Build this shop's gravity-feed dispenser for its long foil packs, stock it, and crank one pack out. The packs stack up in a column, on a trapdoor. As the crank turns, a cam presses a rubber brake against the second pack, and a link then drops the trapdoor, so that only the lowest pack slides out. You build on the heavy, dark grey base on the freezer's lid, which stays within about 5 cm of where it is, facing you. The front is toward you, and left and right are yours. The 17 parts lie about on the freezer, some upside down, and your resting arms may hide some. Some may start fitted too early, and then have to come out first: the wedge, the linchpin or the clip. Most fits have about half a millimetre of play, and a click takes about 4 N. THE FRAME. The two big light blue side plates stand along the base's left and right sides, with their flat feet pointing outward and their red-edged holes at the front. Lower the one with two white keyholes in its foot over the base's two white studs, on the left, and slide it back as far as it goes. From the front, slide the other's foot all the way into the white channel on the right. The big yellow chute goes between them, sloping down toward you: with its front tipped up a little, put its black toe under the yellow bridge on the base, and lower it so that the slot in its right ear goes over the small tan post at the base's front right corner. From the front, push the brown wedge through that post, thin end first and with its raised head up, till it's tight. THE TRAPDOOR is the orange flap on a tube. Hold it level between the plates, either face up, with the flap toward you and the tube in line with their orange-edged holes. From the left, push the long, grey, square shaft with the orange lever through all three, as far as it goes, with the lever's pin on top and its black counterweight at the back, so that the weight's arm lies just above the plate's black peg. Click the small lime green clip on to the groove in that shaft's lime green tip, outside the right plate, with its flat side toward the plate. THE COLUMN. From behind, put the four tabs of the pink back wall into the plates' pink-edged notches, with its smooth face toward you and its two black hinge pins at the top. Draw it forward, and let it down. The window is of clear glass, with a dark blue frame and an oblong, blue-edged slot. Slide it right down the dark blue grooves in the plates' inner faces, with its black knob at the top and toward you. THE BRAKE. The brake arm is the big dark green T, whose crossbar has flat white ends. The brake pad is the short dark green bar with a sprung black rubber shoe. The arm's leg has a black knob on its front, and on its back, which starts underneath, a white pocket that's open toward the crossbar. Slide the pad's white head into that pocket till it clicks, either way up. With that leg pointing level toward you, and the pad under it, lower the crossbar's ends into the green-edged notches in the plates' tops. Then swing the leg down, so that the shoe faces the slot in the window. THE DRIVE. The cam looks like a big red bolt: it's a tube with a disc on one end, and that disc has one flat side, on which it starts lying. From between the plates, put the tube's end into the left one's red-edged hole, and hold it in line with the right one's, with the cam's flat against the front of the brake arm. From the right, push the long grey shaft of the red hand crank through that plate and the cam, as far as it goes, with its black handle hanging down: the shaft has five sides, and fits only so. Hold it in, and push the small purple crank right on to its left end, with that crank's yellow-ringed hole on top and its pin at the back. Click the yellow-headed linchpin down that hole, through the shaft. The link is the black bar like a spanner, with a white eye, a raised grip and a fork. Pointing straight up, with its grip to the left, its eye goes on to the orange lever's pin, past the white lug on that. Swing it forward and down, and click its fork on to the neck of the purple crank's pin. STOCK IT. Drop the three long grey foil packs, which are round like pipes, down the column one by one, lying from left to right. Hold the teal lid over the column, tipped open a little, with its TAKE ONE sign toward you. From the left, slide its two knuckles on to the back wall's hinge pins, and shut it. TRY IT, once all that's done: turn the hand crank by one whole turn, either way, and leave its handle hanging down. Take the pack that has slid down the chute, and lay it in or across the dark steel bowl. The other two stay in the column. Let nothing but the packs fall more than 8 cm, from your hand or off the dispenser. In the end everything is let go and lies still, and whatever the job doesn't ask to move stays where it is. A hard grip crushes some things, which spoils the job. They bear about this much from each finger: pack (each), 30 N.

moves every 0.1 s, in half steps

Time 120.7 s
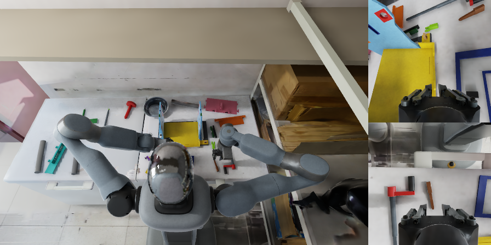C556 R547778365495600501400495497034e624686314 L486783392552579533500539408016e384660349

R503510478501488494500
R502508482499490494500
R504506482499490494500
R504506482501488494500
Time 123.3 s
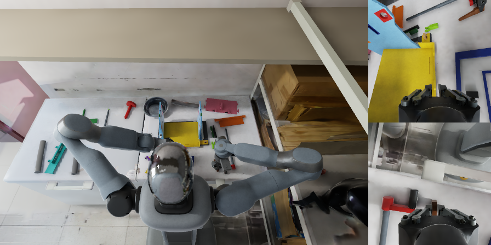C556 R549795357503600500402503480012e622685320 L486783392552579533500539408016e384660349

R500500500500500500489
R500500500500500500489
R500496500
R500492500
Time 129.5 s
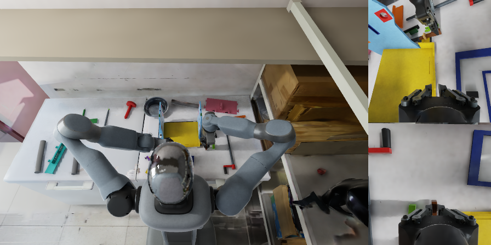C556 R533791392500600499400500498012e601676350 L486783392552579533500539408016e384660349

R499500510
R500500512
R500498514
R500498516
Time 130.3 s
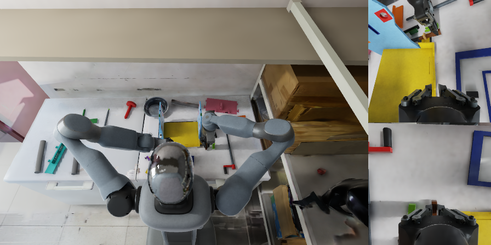C556 R533791393500600496400500497012e600676351 L486783392552579533500539408016e384660349

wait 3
R500500502500500500514 L478492501498492500500
R500500502500500500512 L457482505496482499500
R499492504500500500509 L441478507494476497516
R500484502 L437478506492476497516
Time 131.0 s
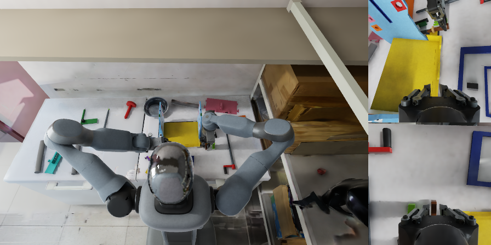C556 R533790393500600496400500498022e600675351 L477780393548580537513535407025e377660341

R502482502 L441482505492478499511
R502474502 L442484511494478499500e454514446
R502466502 L436488514494474497500e453520444
R501466504 L442490513494476497500
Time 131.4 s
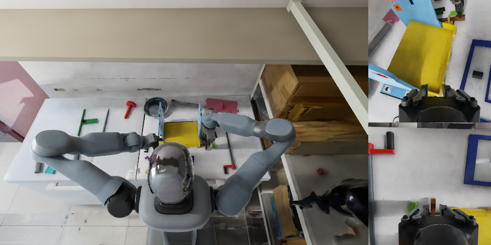C556 R533785393500600496400500497022e600673349 L463777395542581541529530409031e368662330

R502468502 L441494517494478497500
R502466502 L436498524492476497500
R502464502 L434502528492476497500
R516478502500506500500 L435502532494476497500
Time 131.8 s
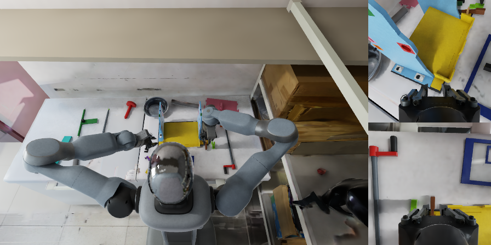C556 R533779393500600496400500498022e601670347 L451777399537583542545524414031e363664322

R526492501500512500500e523512479 L431504532494476497500e495494477
R532498498498514502500e525514479 L429502533494476497500e501488480
R516498498498508502500 L457500523498486500500
R530498502498512500540 L457500521498486500500
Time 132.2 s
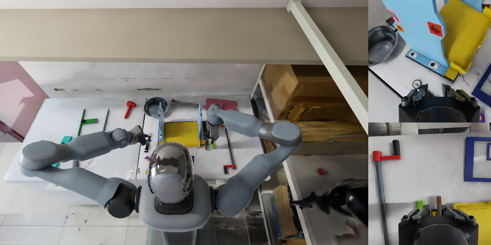C556 R538778393499600495400499506028e605672344 L440778404532584544556520420031e362664318

R544496502496520501540 L441504523494480497500
R556496505496526501540 L428504531494474497500e500492486
R534496504498516502539 L455502523498484498500e510478499
R529498514498516502527 L455500521498486500500
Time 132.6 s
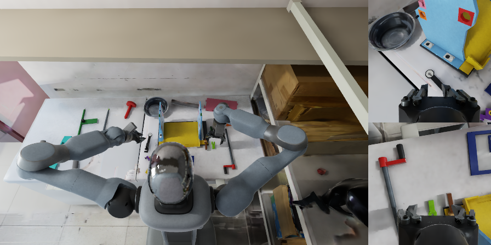C556 R545778394496600492402498519082e608673339 L429779408528585545567516428031e361663315

R534498520496522501514 L439502522494480497500
R545498528496526501500 L426502529496478498500
R528500518498516502500 L453500520498486498500
R525500523500516500500 L456500517498486498500e510482499
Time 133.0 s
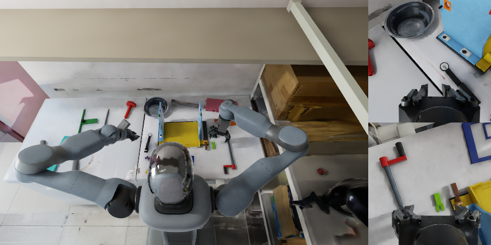C556 R551777398494599491405497531090e609673338 L419779411524586546575513435031e360664313

R528502530498522502500 L439502519497480496500e510478499
R538502537496526501500 L422502524496476498500
R526502521498516502500 L451500518498486500500
R523502525498514502500 L454498516498486498500
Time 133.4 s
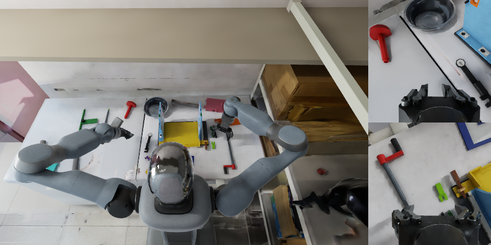C556 R556778404490599490411496545090e609674339 L408780415521586546584509446031e361662313

R526502534498520502500e491496511 L437500516497480496500e504490499
R535502543498526502500 L423502520496476498500e508488501
R523500527498516502500 L452498514500486500500
R523502529498516500500 L452498512500486498500
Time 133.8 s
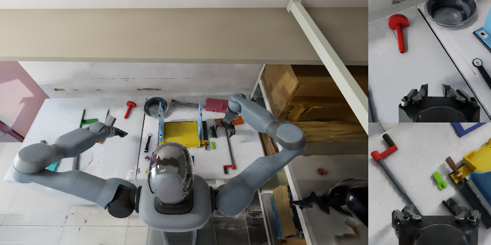C556 R560778411487599490418495557090e608674341 L397780417517587547590506457031e362661312

R526504534498520502500 L436500514499480496500e506492503
R535504543498524502500 L421502518496478498500e507488507
R525502525498516500500 L450498514498488500500
R523502527498516500500 L451500508498486498500
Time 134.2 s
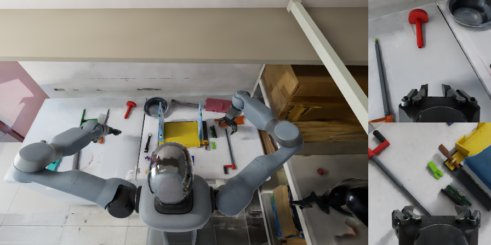C556 R565778417484598491426495568090e606675344 L386781419514587547595502468031e362660312

R526502536498522504500 L436502508499480496500
R535504545499526504500 L422500512499476496500e505494507
R523502527500514500500 L450498510498486498500e514482514
R521502525498514500500 L449500508500488500500
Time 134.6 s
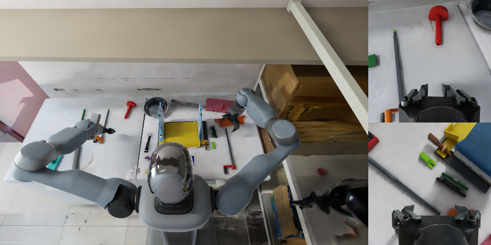C556 R569779424481598492436494577090e605677346 L374781421510587547598499480031e363660313

R524502535498522502500 L435502506498480498500
R535502545500526502500 L421504506498476498500
R521500527500514502500 L451500508500488500500
R521500525500514502500 L450506500498486498500e508492513
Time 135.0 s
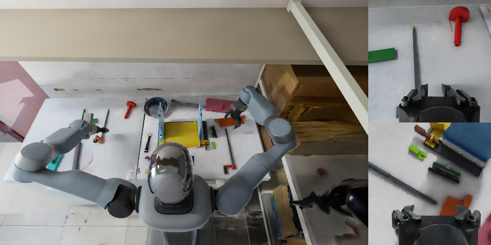C556 R574779431478597495448493585090e603679349 L363781422507588548600496493031e362661313

R524502535500522502500e484504518 L436508500499480496500e508494515
R533502542500526502500e481506522 L417506502498478498500
R523502525500514500500 L451502502500488498500
R527504528500516502500 L480502499
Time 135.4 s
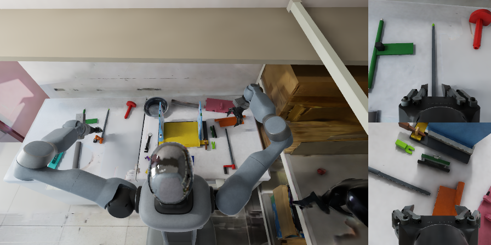C556 R578779437476597498460492591090e600680353 L352782421503588547600494504031e362661315

R528504536499522504500 Le514484516
R534504537500524502500 Le518480518
R520500521500514500500
R514500518500510500500
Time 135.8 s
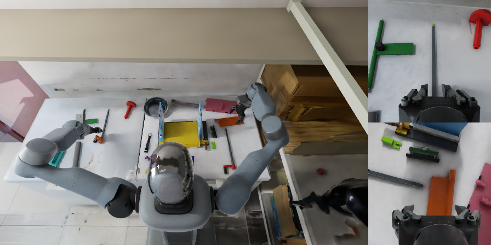C556 R582780443474597501472492596090e598683355 L352783421504588548600494504031e364659316

R514500520500512502500
R516500518500512502500
R514500514500510500500e489498509 Le514486516
R509500511500508500500e489494509 Le516484516
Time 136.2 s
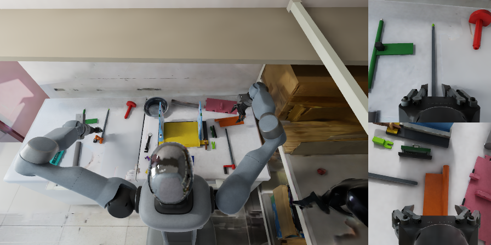C556 R584781446473596503479492598090e596685358 L353782422504588548600494504031e365658317

R511500509500506500500
R513498512500508500500
R511500509500508500500
R507500509
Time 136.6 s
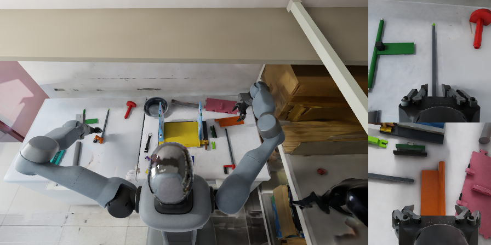C556 R586780449473596504484491598090e595685359 L352783421503588547600494504031e366657318

R503500504
hold
hold
hold
R492528499 L500524514
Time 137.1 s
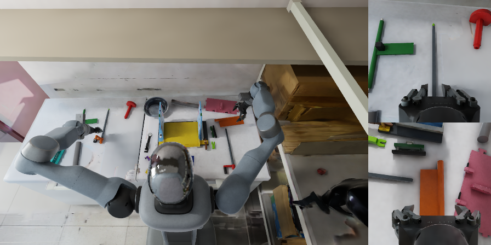C556 R586781449473596505485491598090e595686359 L352783422503588548600494504031e366658319

R484554498 L501548526
R485548494 L502540518
R488536497 L500532514
R492536503 L501530522
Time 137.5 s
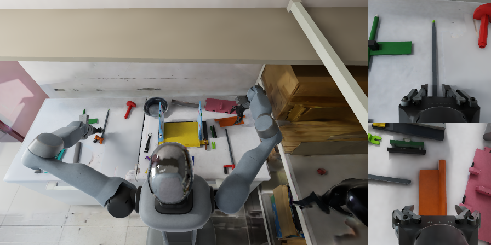C556 R583790449472596505485491598090e594689360 L353791426503588547600494503031e365663325

R494534499 L500528514
R498522498 L499518510
R502508502 L499506506
hold
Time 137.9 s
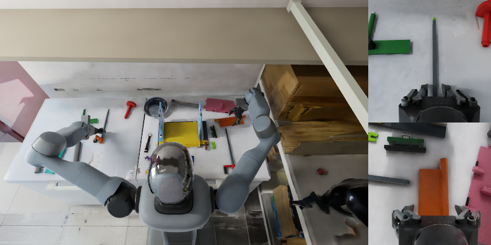C556 R582794449473596504485491598090e593691361 L353795427503588547600494503031e365665328

R502500500500502500460 L500500502500500500469
R502500498500502500460 L500500502500500500469
R502500498500500500460 L502500502500500500480
R502500498500500500460 L502498502500500500491
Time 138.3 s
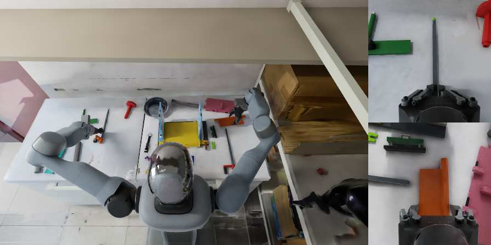C556 R582794449473596504485491598069e593691361 L352795428503588547600494504010e365665328

R502500500500500500460 L502498500500500500491
R502500500500502500460 L500500500500500500491
R502496500 L500496500
R500492500 L500492500
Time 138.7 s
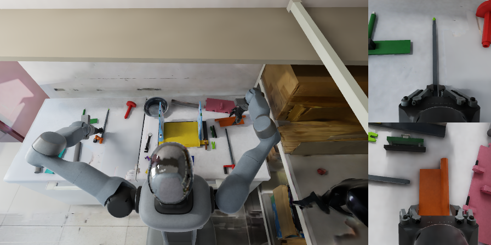C556 R583794449473596505485491599069e594691361 L352794428503588547600494504011e365665328

R500480500 L500480502
R498470500 L500470500
R500464502 L502464502
R498466502 L502464502
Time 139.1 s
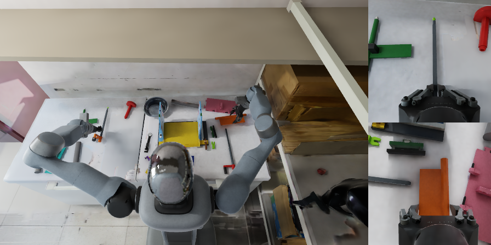C556 R583788449473596505485491599069e594688360 L352789428503588547600494504011e366663326

R498480502 L502480502
R498492500 L500492502
hold
hold
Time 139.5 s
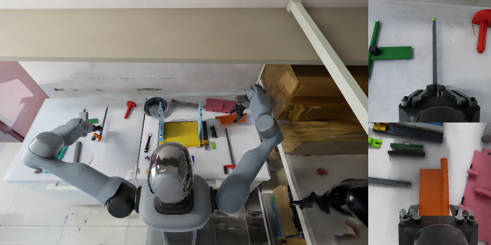C556 R583787449473596505485491599069e594687360 L352787428503588547600494504011e366662325

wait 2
R493478491500500502490 L509492507502508500491
R488458482499502504490 L516486514502516500491
R483442478501502506490 L518480520504522501491
R477438473501502508490 L521478525506524501491
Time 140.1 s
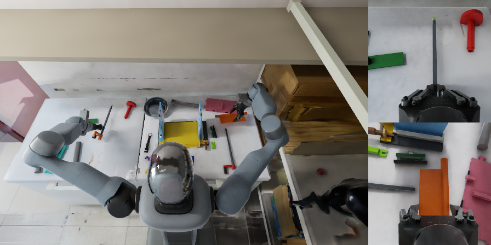C556 R581777445470595505488491599069e599682354 L356785430510587548599494491011e367661326

R477440471501502508490 L519478523506522501491
R477440471501500506490 L522478521506524499491
R476440469501500506490 L522476521506526499491
R475442471501502506490 L518478518504522501491
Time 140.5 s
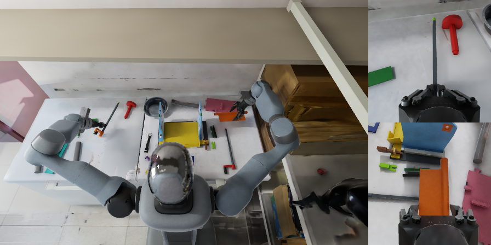C556 R577765439465594507490489599069e604675346 L361781433519586548596494472011e368661328

R476442469501502506490 L520478519504522502491
R474440466501500506490 L524480519506526501491
R476442469501500506490 L522482517504524501491
R474444468503500506490 L521484513502522500491
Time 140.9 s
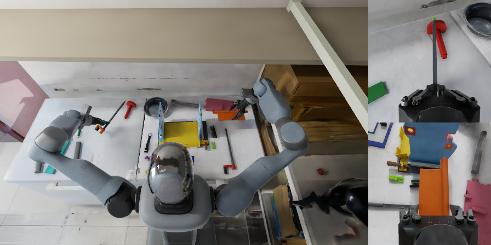C556 R573755434462592508492488599069e608671339 L366778435526585546590495458011e369661330

R472442466503502506490 L524484515504524501491e502508512
R472442468503502506490 L523486513504524502491
R468444468503500506490 L523488511502524502491
R466444465501500506490 L525490511502526502491
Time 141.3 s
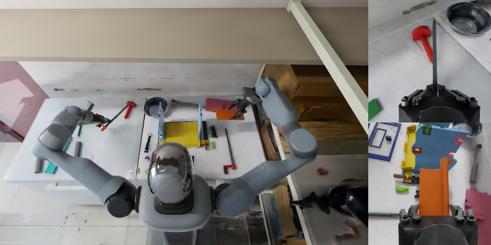C556 R567742426458590510494486599069e612668329 L372774437535585541580496440011e371662334

R468446466501500506490 L523490513502524502491
R466446467503500506490 L521492511502522502491
R462448465 L525490509502524502491
R460450465501498504490e504482468 L525490509502524502491
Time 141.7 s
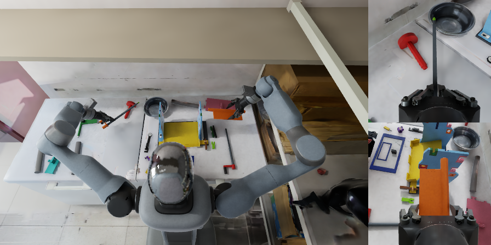C556 R560731419454588511496485599069e615667323 L377773439541585534567497426011e373663339

R456456462e502482470 L523492509502524502491
R457466460500500502490 L523492507502526502491e506516519
R453468460 L523492509502524502491e506516519
R449480459500500502490 L525490511502522500491
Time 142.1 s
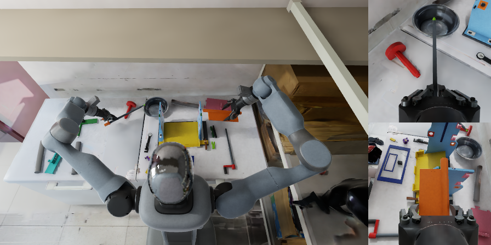C556 R553725412453588511496486599069e615664318 L382771439545585528555498416011e375665343

R441488458498500500490 L525492507502524502491
R443496458e495482489 L523492507502524502491
R441502460496498498490 L523490507502524502491
R441510458495498495490 L523490507502524502491
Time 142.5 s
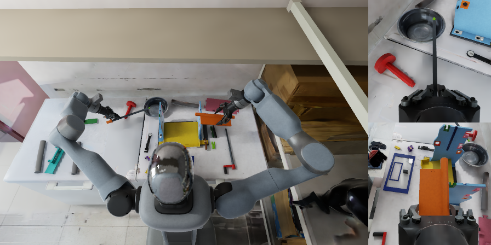C556 R539723402453588509497489599069e615662315 L388770440548586518536499407011e379667348

R443514460495498495490 L525492507500524502491
R442518466497498496490 L523492507500524502491
R440524468497498496490 L524492505502524502491
R440526468495496493490 L524492505502524502491
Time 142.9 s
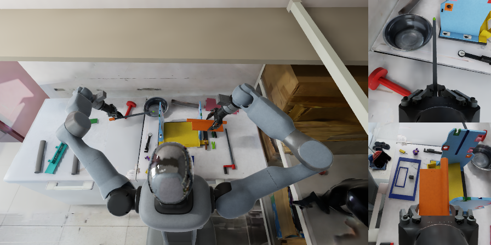C556 R527727396456590506496492600069e612658318 L394768440550586509519499402011e382669354

R441532472495496493490e470468527 L524492505502520502491
R440538478495498493490 L519494506502518502491
R448542479493500493490 L516494504500516500491
R446544483495498493490 L514498504500512500491
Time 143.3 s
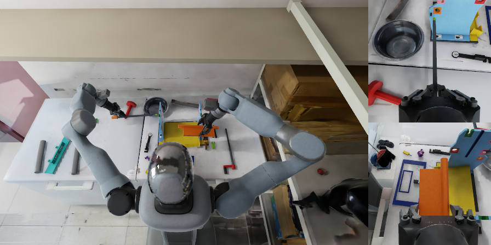C556 R516734392460591502496496600069e606653324 L398767440549587502506499400011e386671357

R445546489495498493490 L510496503502508500491
R445546487495498493490e447462540 L508496503500506500491
R448548493497500494490e439460539 L506498503
R452550498497500492490 L503500504
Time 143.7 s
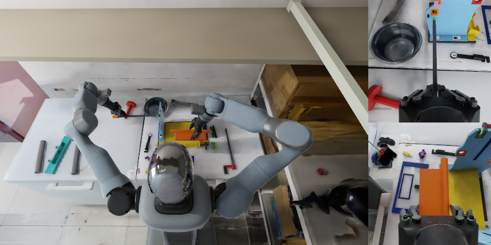C556 R504744390464593499495499600069e595647333 L399767441549587500502499400011e387672359

R452552498495500493490
R455552508497500494490
R459552519499500494490e426478545
R463548520499500494490e421472536
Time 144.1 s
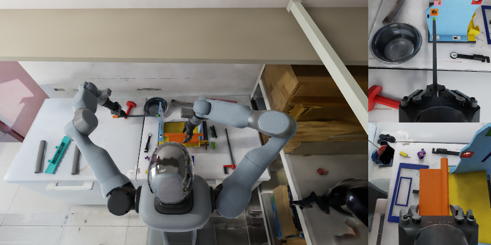C556 R495754391468595497495502600069e584645342 L399766441549587500502499400011e387672359

R482532516
R488524519502502496490
R489526521e456488517
R492526519e450482514
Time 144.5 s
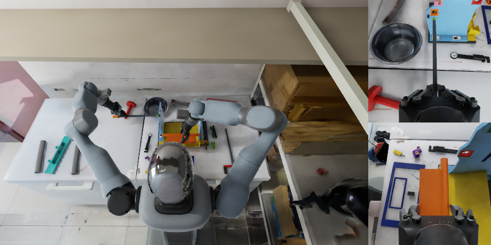C556 R492760394470595497496502600069e575642347 L399766441549587500502499400011e387672359

R497520522501502496490
R496514518
R495510509
R497508508502500498490e478490501
